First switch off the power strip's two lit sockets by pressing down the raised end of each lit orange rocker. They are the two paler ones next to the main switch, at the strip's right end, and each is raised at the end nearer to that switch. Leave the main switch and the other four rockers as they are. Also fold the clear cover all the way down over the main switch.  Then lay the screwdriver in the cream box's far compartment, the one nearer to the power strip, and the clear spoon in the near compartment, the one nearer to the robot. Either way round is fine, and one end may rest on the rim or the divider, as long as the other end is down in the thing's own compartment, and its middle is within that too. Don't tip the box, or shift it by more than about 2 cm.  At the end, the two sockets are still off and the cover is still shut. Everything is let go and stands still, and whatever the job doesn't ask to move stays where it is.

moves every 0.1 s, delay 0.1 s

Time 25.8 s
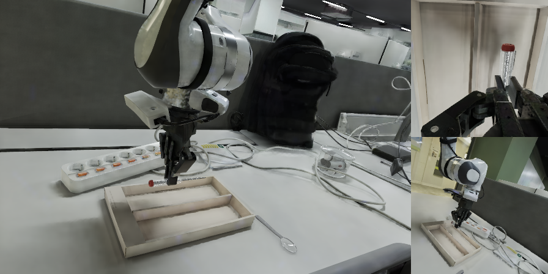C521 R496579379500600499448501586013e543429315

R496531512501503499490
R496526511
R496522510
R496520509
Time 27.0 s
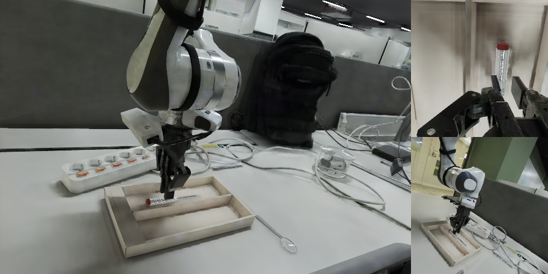C521 R495587381500600499450501586026e538435318

R502512504
R502511504
R502508503
R500504503
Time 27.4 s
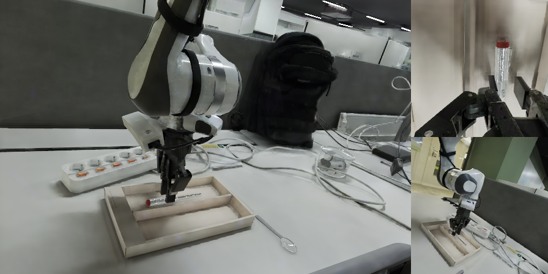C521 R496589381500600499450501587028e538436319

R498500502
R497498502
R497498502
R499499501
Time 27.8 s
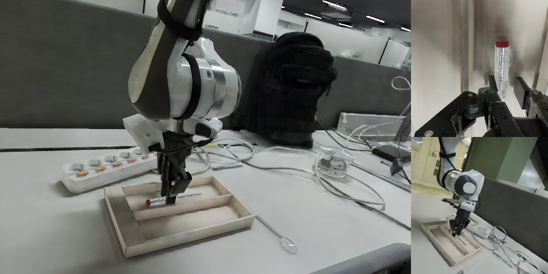C521 R496590382500600500450500587028e537437320

hold
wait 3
R502490499
R504481498
R511464497499498499520
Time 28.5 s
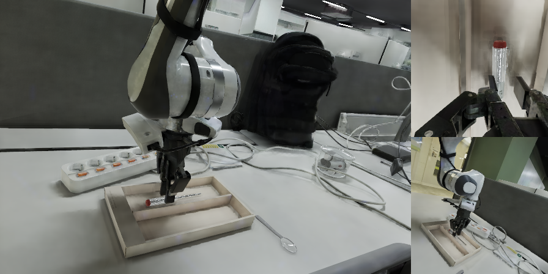C521 R495590382500600500451500587028e538437320

R518449495499497500520
R532448490500486500517
R543453483500475500507
R553468477499466500500
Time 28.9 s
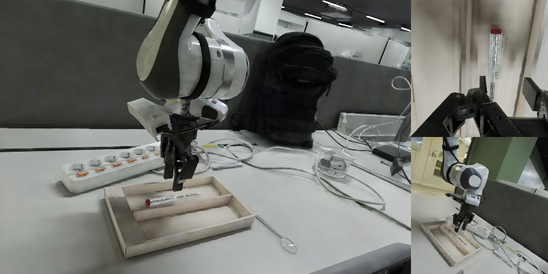C521 R499580384500600500445500584049e543431317

R558479476499461500500
R559486477499459500500
R556490478500458501500
R553491478500457501500
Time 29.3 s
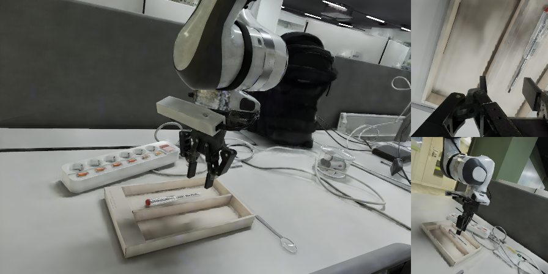C521 R514575380502600499420502559049e553424315

R552490479501457502500
R551490479501457502500
R551489480501456502500
R551489480501456502500
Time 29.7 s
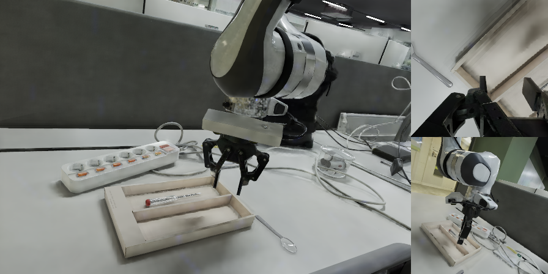C521 R529575376502600498402503522049e561420314

R551490481501456502500
R551491481501457502500
R550493481502457502500
R545504483502462502500
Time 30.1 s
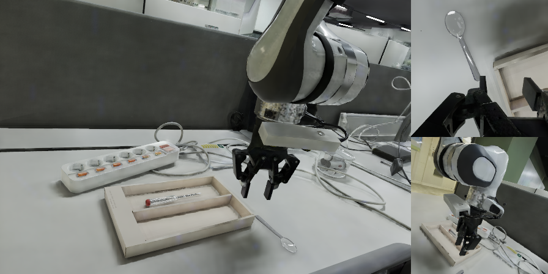C521 R545575373502600498402502480049e568417313

R540516485502468502500
R526525489502479502500
R514532493502488501500
R505532497501493501500
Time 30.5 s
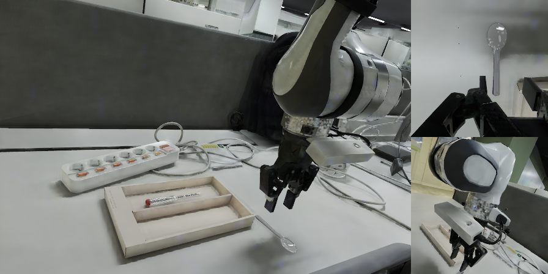C521 R556578370501600499411500454049e572417315

R501531499501496500500
R501525502501497500500
R501521504
R501516504
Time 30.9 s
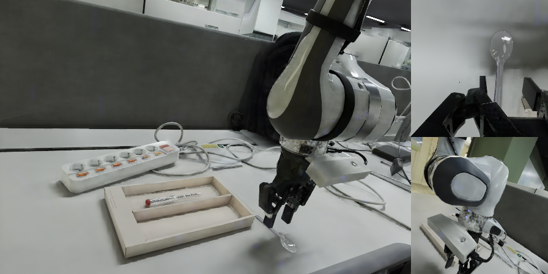C521 R556586368501600499413500451049e569421323

R501513504
R502510504
R502508503
R503505501
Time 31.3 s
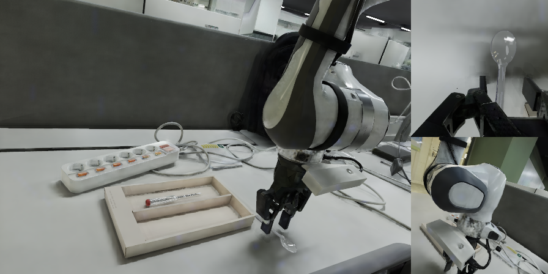C521 R556590369501600499413500451049e568424326

R503503499
R503501499
R503500500
R503500500
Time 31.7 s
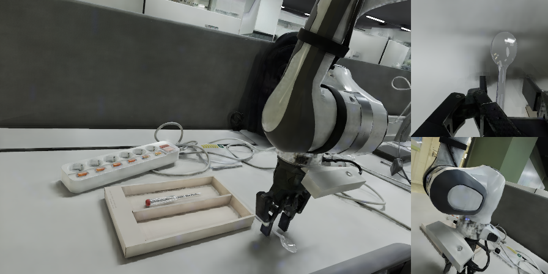C521 R556591368501600499413500451048e568425328

R504500500
R504500500
R503500499
R503500498
R501500498
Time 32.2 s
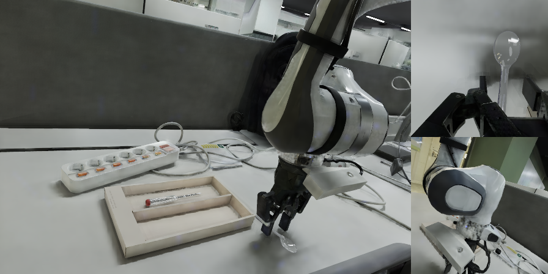C521 R557591369501600500413500450048e568425328

hold
hold
hold
hold
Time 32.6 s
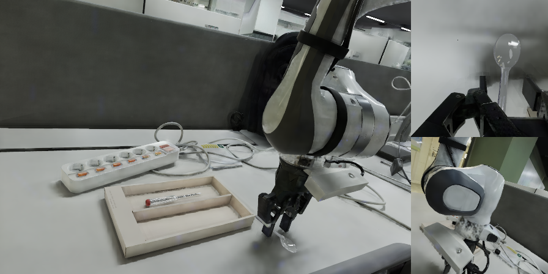C521 R557591368501600500414501450048e568425328

R500499500500500500460
R500499500500500500460
R500499500500500500460
R500499500500500500466
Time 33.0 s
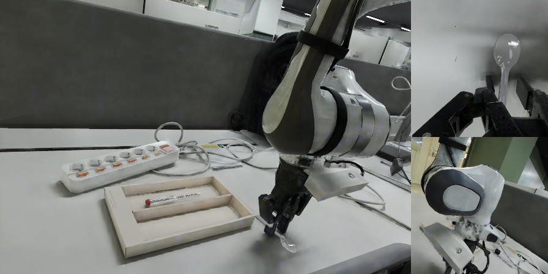C521 R557591368501600500414501450029e568425328

R500499500500500500476
R500499500500500500487
R500499500500500500491
R500499500500500500491
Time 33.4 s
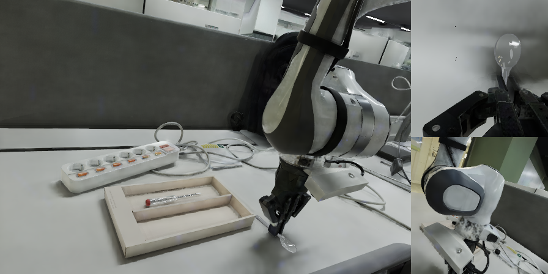C521 R557591368501600500414501450009e568425327

R500499500500500500491
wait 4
R500489500
R500479500
R498463500500498500491
R497449498499496500491
R487448496499485500491
R479451494499474500491
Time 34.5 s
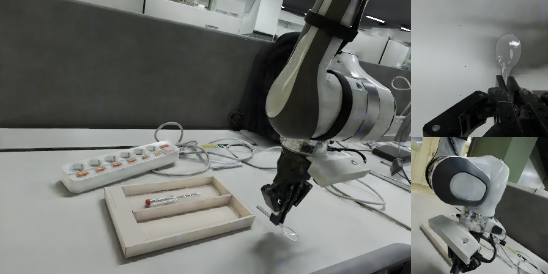C521 R556583370500600501415501447009e570420320

R471465491499466500491
R467479491499462499491
R464491492499460499491
R461498493499459498491
